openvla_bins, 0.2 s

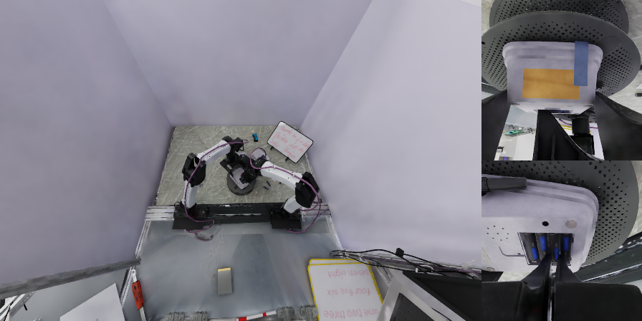R 20 131 917, -16 34 93, 62 76 -17, 6. L -26 70 944, 8 62 78, 76 -54 35, 85. Camera 972, 3 -50 -87

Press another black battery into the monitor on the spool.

130 122 116 128 125 129 37 128 128 128 127 128 129 116
